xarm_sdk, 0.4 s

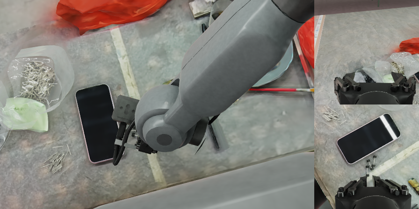R 257 -33 34, 7 12 -99, 87 -49 0, 16. L 291 331 220, 77 -21 -60, -25 -97 2, 89. Camera 110 -20 1092, 19 -5 -98, -26 -97 0
right.set_servo_cartesian([256.9, -33.1, 33.6, 179.7, -8.2, 60.8])
right.set_gripper_position(151)
left.set_servo_cartesian([291.3, 331.1, 220.1, 177.8, -53.4, -12.7])
left.set_gripper_position(850)

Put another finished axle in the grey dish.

right.set_servo_cartesian([255.0, -30.7, 13.3, 180.1, -8.1, 60.9])
right.set_gripper_position(123)
